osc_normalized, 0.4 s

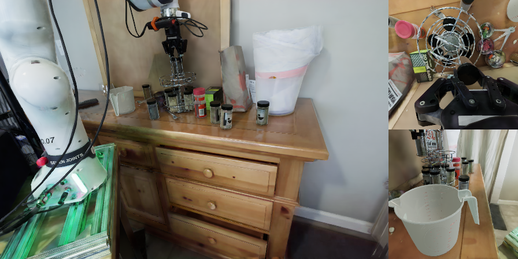R 458 383 236, 1 0 -100, -61 79 0, 45. Camera 216 -591 348, 26 85 -45, 94 -33 -9

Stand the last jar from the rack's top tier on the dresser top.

[-0.225, 0.126, 0.160, 0.001, 0.000, -0.013, 0.89]
